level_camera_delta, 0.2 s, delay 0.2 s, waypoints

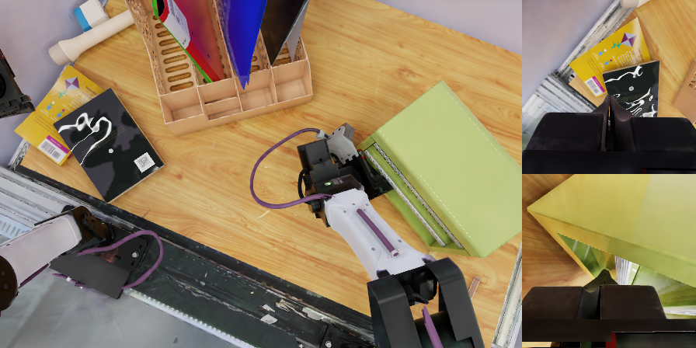R 271 709 96, 80 49 35, 46 -87 19, 0. L -437 597 231, -16 91 39, 93 0 37, 0. Camera 749, 0 99 16, 100 0 0

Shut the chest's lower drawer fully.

R515485492501502490500 L499499500500500500500
